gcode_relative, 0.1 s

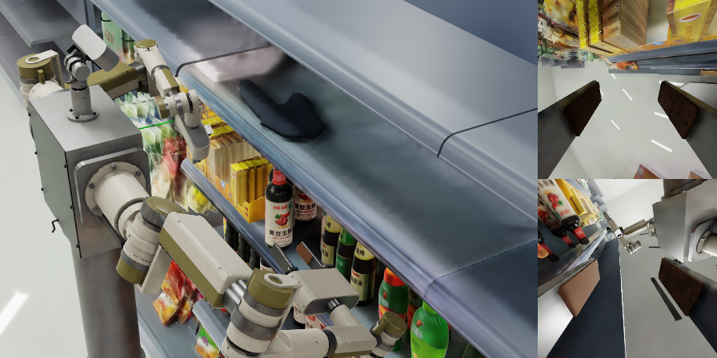R 308 -362 281, -4 98 20, -93 -11 36, 69. L 364 266 206, 20 57 -79, 2 -81 -58, 68. Camera -428 -1586 1343, 42 74 -53, 87 -49 0

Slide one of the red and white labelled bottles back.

T1 G91 G1 X1.8 Y2.2 Z-2.7 A2.0 B2.1 C-0.2 S66.9
T2 G91 G1 X1.8 Y-3.2 Z-4.7 A0.5 B-1.0 C-0.5 S67.8
